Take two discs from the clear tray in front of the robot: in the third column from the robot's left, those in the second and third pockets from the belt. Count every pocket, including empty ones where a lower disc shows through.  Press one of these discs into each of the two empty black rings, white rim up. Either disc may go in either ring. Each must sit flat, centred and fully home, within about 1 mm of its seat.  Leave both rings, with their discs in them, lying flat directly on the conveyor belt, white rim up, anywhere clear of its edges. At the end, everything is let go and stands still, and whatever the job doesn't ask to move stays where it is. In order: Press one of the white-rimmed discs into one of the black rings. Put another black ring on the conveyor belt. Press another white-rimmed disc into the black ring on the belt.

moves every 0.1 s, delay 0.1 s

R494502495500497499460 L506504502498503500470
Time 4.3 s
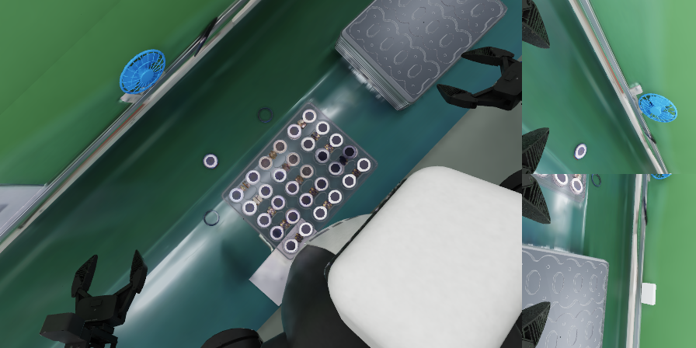C586 R610669326438558553564499576093e631650212 L413672219491560579599500511093e495650139

R488504490500494497460 L512508503497506501470
R474509478500487494462 L524517507494513502475
R464512469500482493479e519478481 L534524509491517503489e494477474
R457516462499478491493e526471482 L543531511488521503500e487472469
R455519458499475489500 L549535510486525503500
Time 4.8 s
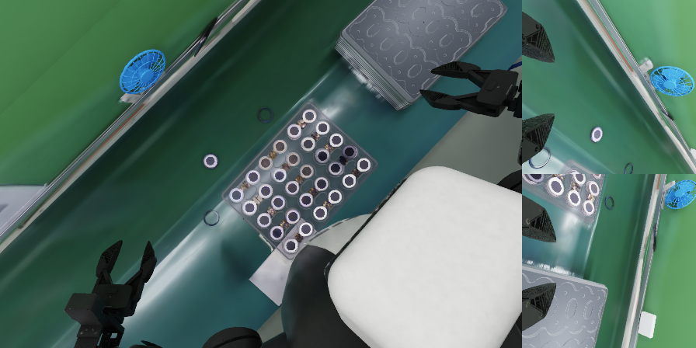C586 R598672317434563541547493588051e635645208 L423680222503568573600504492063e493645134

R451518457499474489500 L551537513487525502500
R451517457499475490500 L550537513487523502500
R450517457500475490500e529479516 L549538513489522503500
R451518457500475490500e530482527 L549538513490521502500
R452519455499475490500 L544536510491517501500
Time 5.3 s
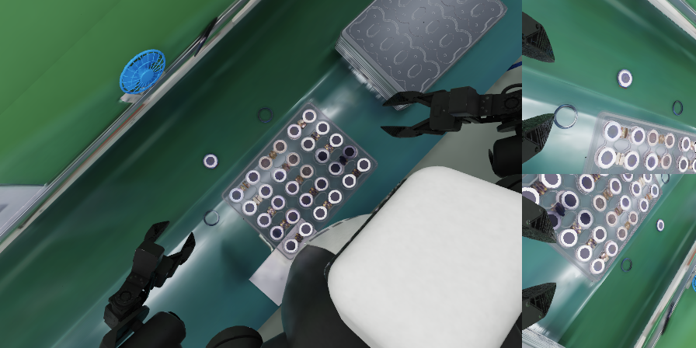C586 R574681297437576512503487599050e647636212 L446699228523583550588504452063e482637127

R451519457499476491500 L538533509492514501500
R451520458500477492500 L527524507495510501500
R451520458500477492500 L519516505497507500500
R451522458500478493500 L508508502498504500500
R451523459500478493500e464531564 L502502501
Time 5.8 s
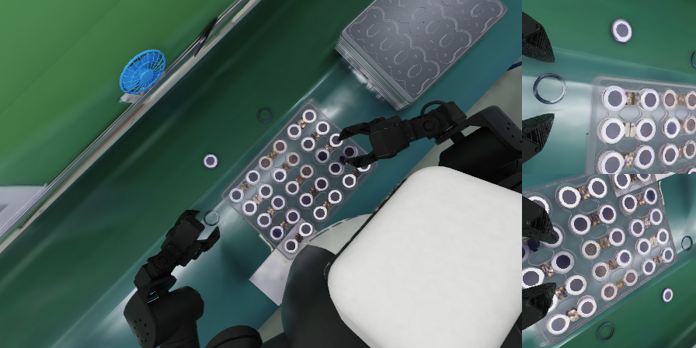C586 R551693277451587489462491592050e652637240 L460711231530588536577500436063e472637130

R453526459500479493500
R451526461500480494500
R457525464500482494500
R461523468500484494500
R472517477500489495500
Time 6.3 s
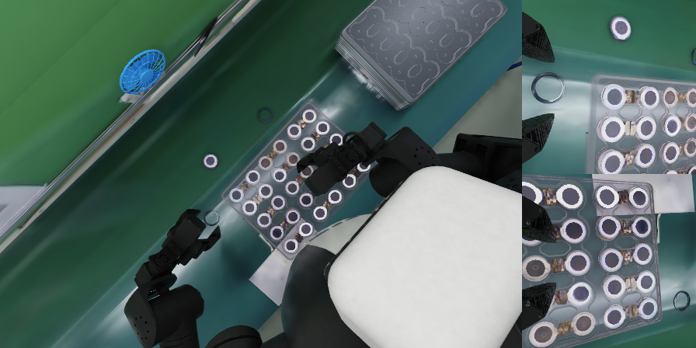C586 R529706258469592475433498574050e630652261 L461711231531588536576500435063e471637131

R481511486501493497500
R491505494501497499500
R497502497e497499505
Re500498505
hold
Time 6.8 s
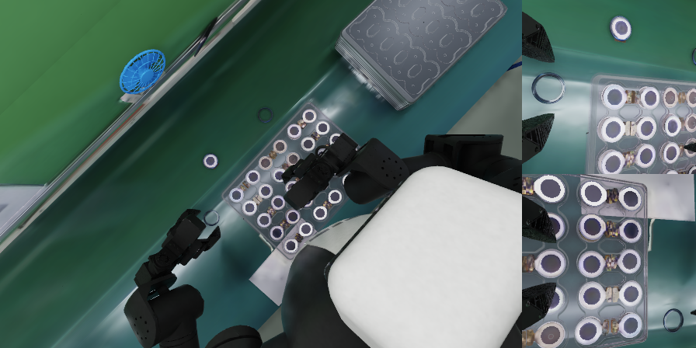C586 R522710253474593473427500568050e619657264 L460711231531588536576500435063e471637131

hold
hold
R500506501 L500507500
R500512502 L501514500
R502515501 L501519500
R502515501 L502522501
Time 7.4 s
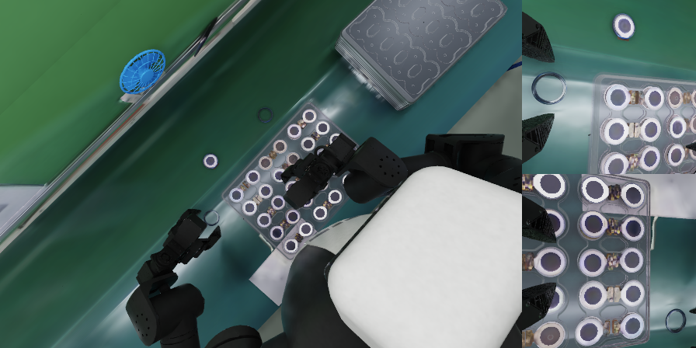C586 R522713253474593473427499568050e619656264 L460715231530588535576500435063e471638131

R502514500 L501518500
R501512500 L502513500
R501509500 L501508501
R501507500 L501506501
R500504499499500500485 L500503501501499500479
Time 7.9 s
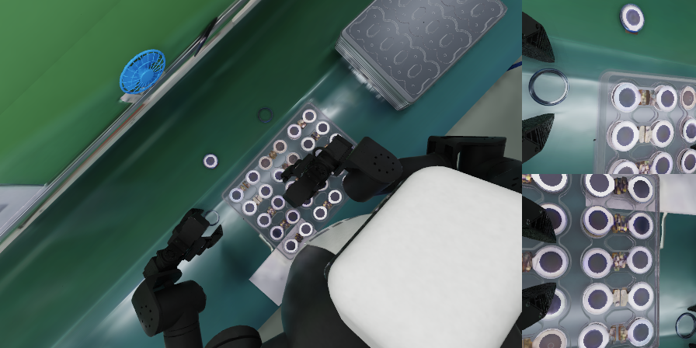C586 R522718254474593473427499568050e620656262 L461722231531589535576499435063e471639132

R500502499499500500485 L500501501501499500479
R500501500500500500489 L501500501500500500484
R500501500500500500494 L500500501500500500494
R500501499500500500494 L500500500500500500494
R501500499500500500494 L500500500500500500494
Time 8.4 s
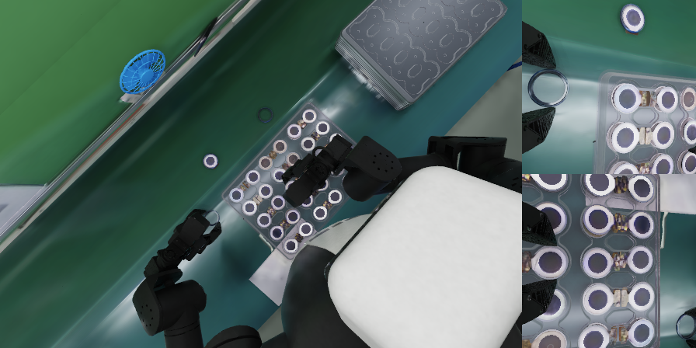C586 R522719254474593473427500568042e620656262 L461723231530588536577500436049e471639132

R501500499500500500504 L500500500500500500504
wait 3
R500493500 L500493500
R500485500 L500486500
R497479510 L502472506
R495478519 L503464511
R491487540501503500500 L508474533
R488497555501504500500 L513488552
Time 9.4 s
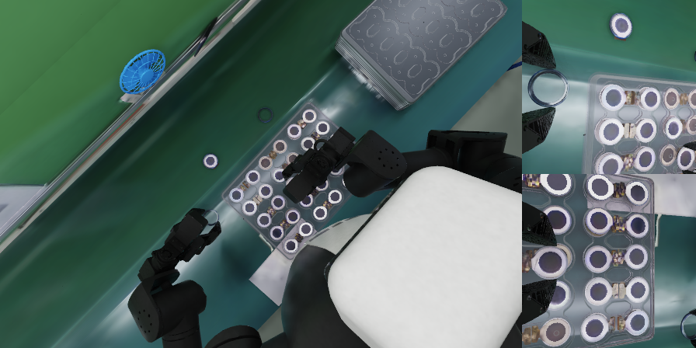C586 R521711260474593472428501569042e618655267 L461712236530589535578499437049e468642137

R486502564501505500500 L520495563
R486502566501505501500e487491526 L521498565
R486501566501505501500e485489527 L521499565
R487501568502505500500 L521498566
R487500561501504500500 L521500565
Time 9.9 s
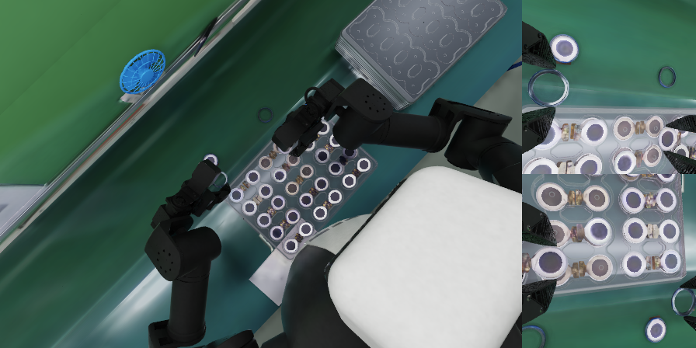C586 R516713288473593474432501573042e613652277 L469712264530589535577500437049e460653161

R488500554501504500500 L520502564
R491500540501503501500 L518513554
R493499527 L515522544
R496498513 L510526528
R497497505 L507523519
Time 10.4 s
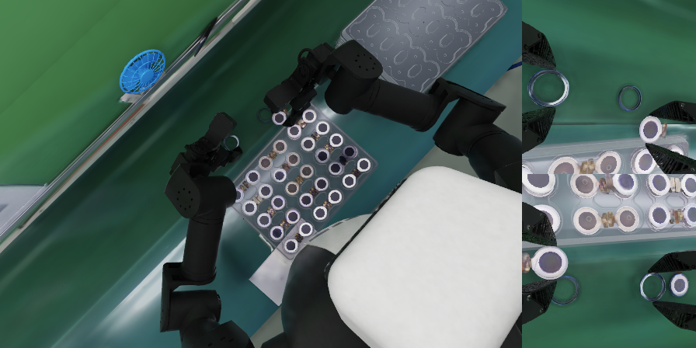C586 R512714308472593476435500576042e606649284 L477718291530588536577500436049e463660188

R498498501 L503518509
R498498501 L503513504
R498498501 L501509502
R498498501 L501506500
R498499500 L500503500
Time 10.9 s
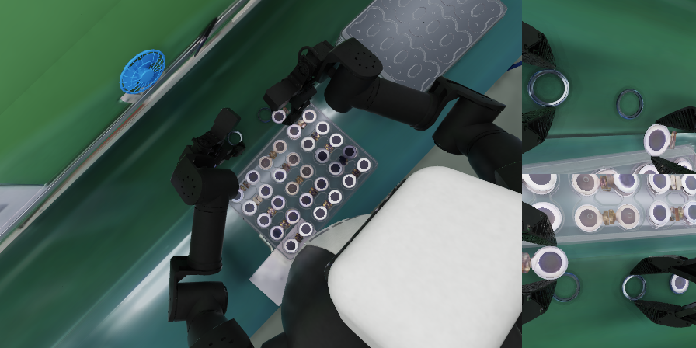C586 R512714308471593476435500576042e605649284 L478726294530588535576500436049e466661191

hold
Re500497504
Re501497504
R502500501
hold
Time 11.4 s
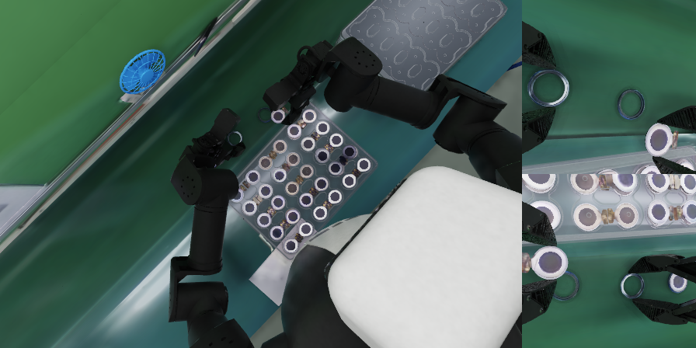C586 R511714308471593476435500576042e605648285 L478726294530588535577500436049e466661191

hold
hold
hold
hold
hold
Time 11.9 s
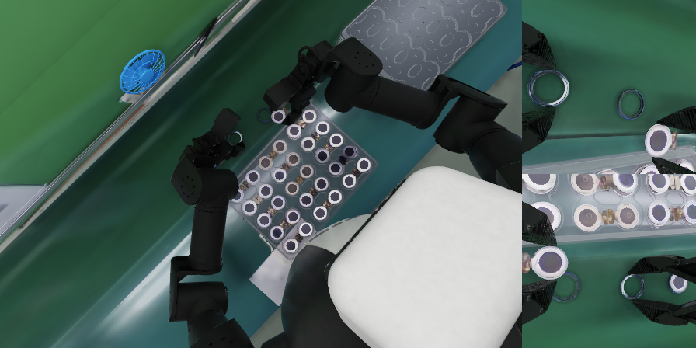C586 R512714308471593476435500576042e605648285 L479726294530588536577500436049e466661191

hold
R493502504 L500500500500500500514
R486505507 L500500500500500500512
R478509510 L500492500500500500509
R475512512 L500485500
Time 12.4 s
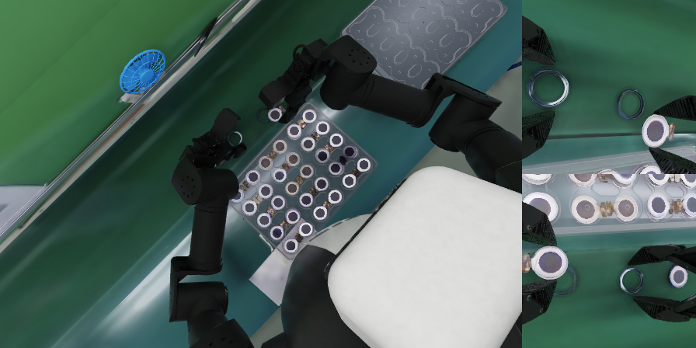C586 R508715310471593476435500576042e602648286 L479726294530588535577499436058e466661191

R483513508 L492474494
R492515504 L484468487
R498516500 L466472474
R499514499 L456479463
R499510498 L449483457
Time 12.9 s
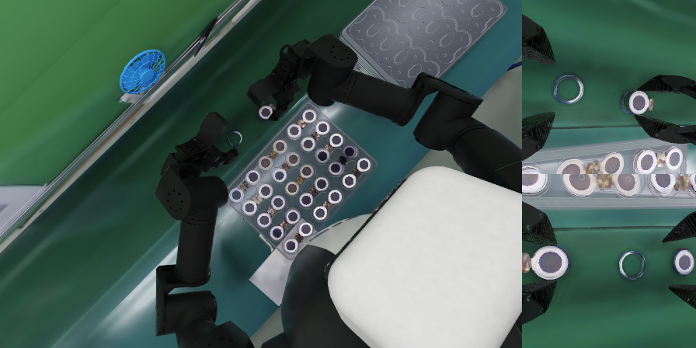C586 R502723314471593476435499576042e594648287 L468713285531588535576499435059e459657183

R500508498 L450482457
R500505498 L455483462
R500503498 L460486466
R499501498 L472490476
R499501498 L480493484
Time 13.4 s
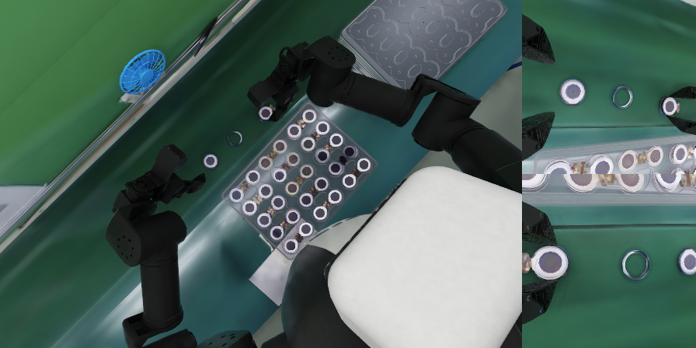C586 R502724314471593476435499576042e594648286 L449706268531588536576499436059e452651167

L492496492
L497498497
hold
hold
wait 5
R500500500500501500514
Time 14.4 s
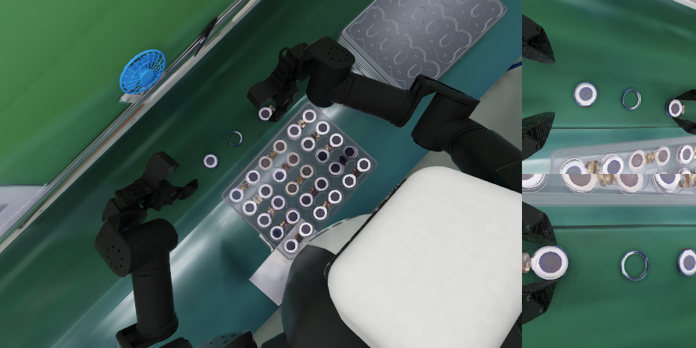C586 R502725313471593476435500576042e593648286 L446705265530588536577500436059e451649163

R500500500500501500507
R500495501
R500490502
R501491502500500499482
R501493503500500499482
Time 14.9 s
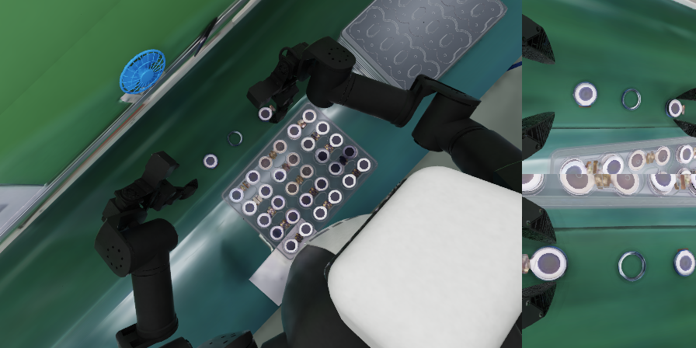C586 R502723313471593476436500577047e594648286 L446705265530588536577500436059e451649163

R501497503501500500486
R501501502501500500494
R501504502
R501506501
R501506500
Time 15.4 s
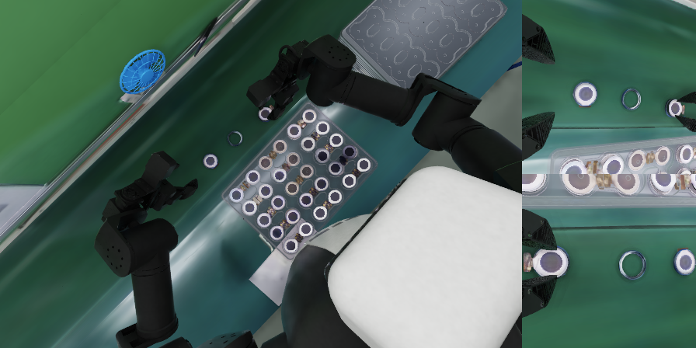C586 R502723313471593476435500576031e594648287 L446705265530588536577500436059e451649163

R501506500
R501505501
R501505501
R501504500
R500502500
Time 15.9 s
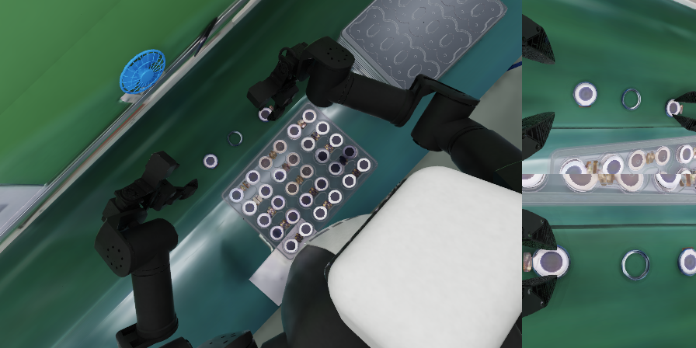C586 R502725313471593476435500576031e593648286 L446705265530588536577500436059e451649163

R500498500
R500493500
R501489500
R501488502
R501492503
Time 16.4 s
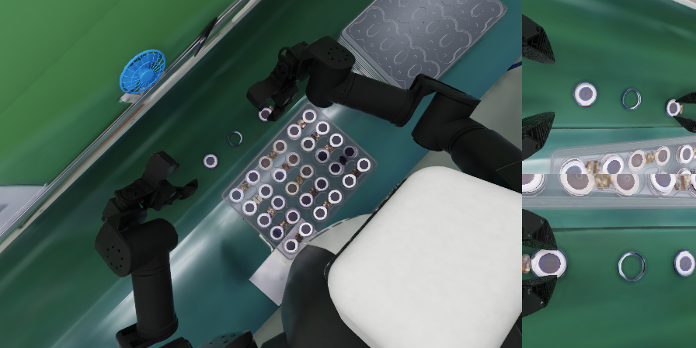C586 R502722313471593476435500576031e593648286 L446705265530588536577500436059e451649163

R501496503
R502499503
R502499503
R501499502
R501499502
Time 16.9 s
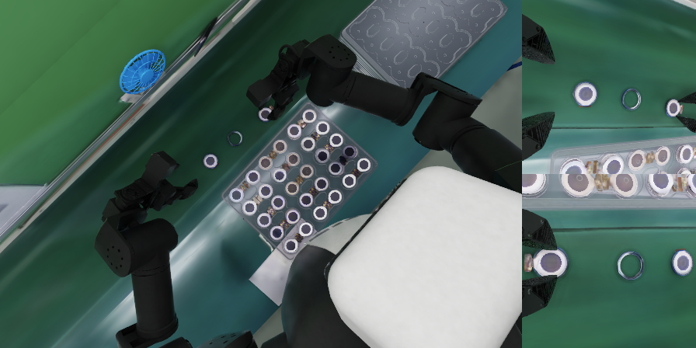C586 R502721313471593476435500576031e594648287 L446705265530588536577500436059e451649163

hold
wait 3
R500493500
R500486500
R500476494
R502469488
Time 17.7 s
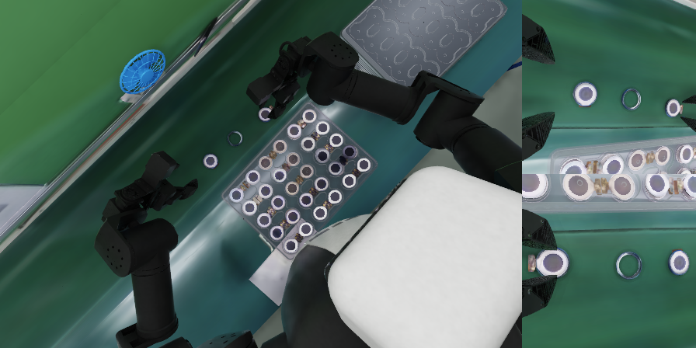C586 R502717313472593476436500577031e595648287 L446705265530588536577500436059e451649163

R505480467500497501519
R509495450500496501519
R513504438499495500515
R513503438499495500506
R513502439499495500500
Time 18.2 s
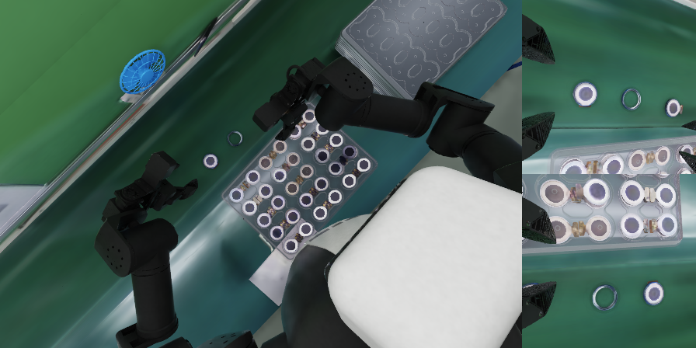C586 R506710294472593476433499574049e603650282 L446705265530588536577500436059e451649163

R513502439499495500500
R511502444499495499500
R510502450499496499500
R507501464499497500500
R505501474e504500499
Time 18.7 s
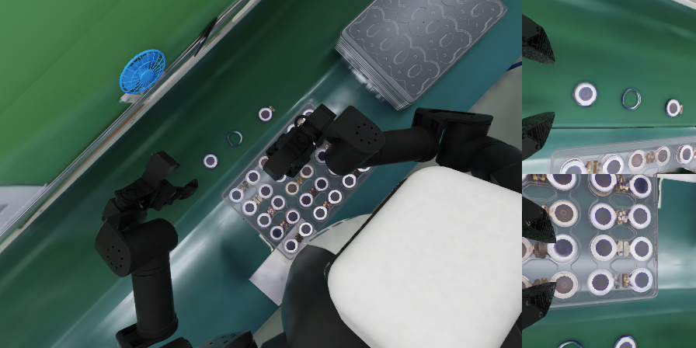C586 R511710268474593474428499569049e608654275 L446705265530588536577500436059e451649163

R503501488e502498503
R501501496
hold
hold
hold
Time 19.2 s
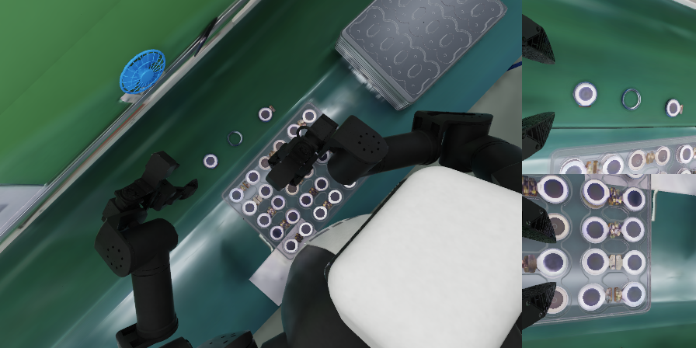C586 R512711263474593473427500568049e610654275 L446705265530588536577500436059e451649163

hold
R500506499
R500511499
R501514499
R500513499
R500511499
R500510499
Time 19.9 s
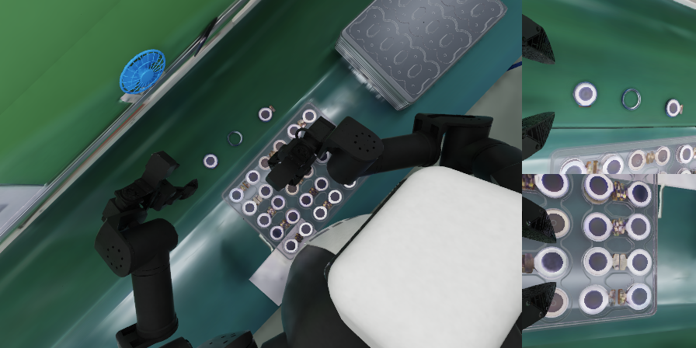C586 R512716263475593473427500568049e610655273 L446705265530588536577500436059e451649163

R500508499
R500505499
R499502499499500500486
R499501499500500500486
R499501500500500500489
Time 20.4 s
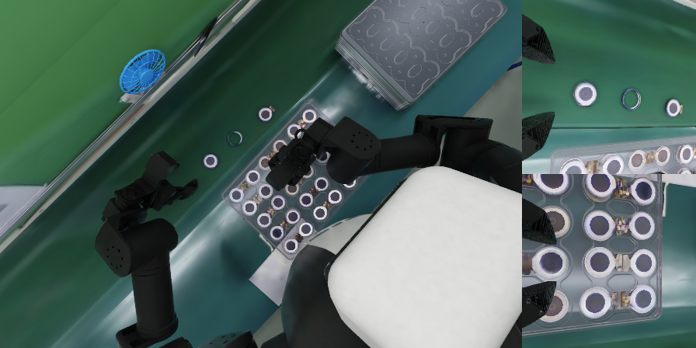C586 R513719263475593473427500568044e610655273 L446705265530588536577500436059e451649163

R499500499500500500494
R499500499500500500494
R500500500500500500494
R500500500500500500504
hold
R500494500
R500487500
